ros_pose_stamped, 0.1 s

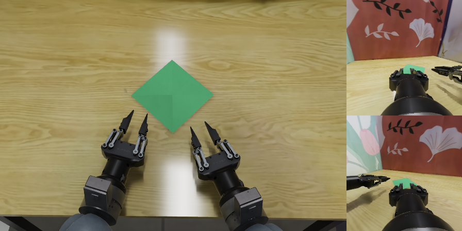R 492 -51 60, 91 36 -21, 37 -93 0, 31. L 519 81 60, 94 -26 -20, -27 -96 0, 31. Camera 113 1 927, 43 1 -90, 1 -100 0
right_pose: {position: {x: 0.4919, y: -0.0511, z: 0.0596}, orientation: {x: -0.763, y: -0.148, z: -0.618, w: 0.119}}
right_gripper: {position: 0.0315}
left_pose: {position: {x: 0.5192, y: 0.0814, z: 0.0605}, orientation: {x: 0.767, y: -0.105, z: 0.627, w: 0.085}}
left_gripper: {position: 0.0307}

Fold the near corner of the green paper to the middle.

right_pose: {position: {x: 0.4948, y: -0.0533, z: 0.0663}, orientation: {x: -0.759, y: -0.146, z: -0.623, w: 0.118}}
right_gripper: {position: 0.0320}
left_pose: {position: {x: 0.5202, y: 0.0813, z: 0.0662}, orientation: {x: 0.764, y: -0.105, z: 0.631, w: 0.086}}
left_gripper: {position: 0.0320}
